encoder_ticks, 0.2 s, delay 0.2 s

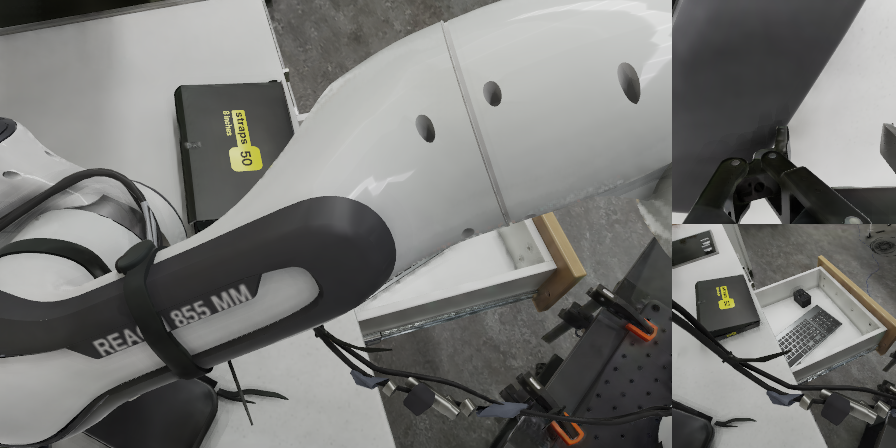R joints 15 46 31 -75 4 124 -18, 557 532 78, -18 40 -90, -76 53 38, 64. Camera 313 380 632, 33 -36 -87, -73 -68 0
2218,2572,2406,1192,2090,3455,1846,64

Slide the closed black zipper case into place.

2225,2667,2477,1344,1977,3322,1394,47
